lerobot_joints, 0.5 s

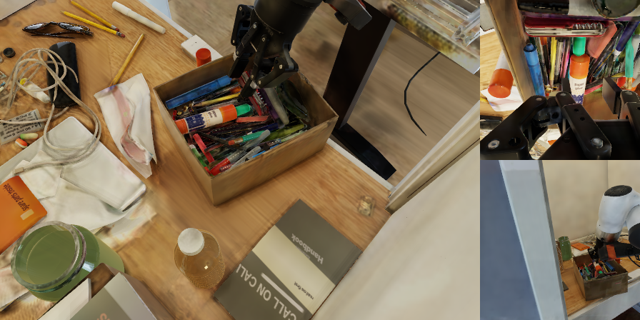R joints 19 17 -13 -132 -49 171 70, 601 98 127, 44 -10 -89, 24 97 1, 39. Camera 835 373 572, -28 -34 -89, -77 64 0
{"j1.pos": 19.2, "j2.pos": 16.8, "j3.pos": -12.8, "j4.pos": -132.2, "j5.pos": -49.4, "j6.pos": 171.0, "j7.pos": 69.9, "grip.pos": 44}

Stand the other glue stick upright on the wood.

{"j1.pos": 20.4, "j2.pos": 26.5, "j3.pos": -15.6, "j4.pos": -125.9, "j5.pos": -51.6, "j6.pos": 175.1, "j7.pos": 73.7, "grip.pos": 43}
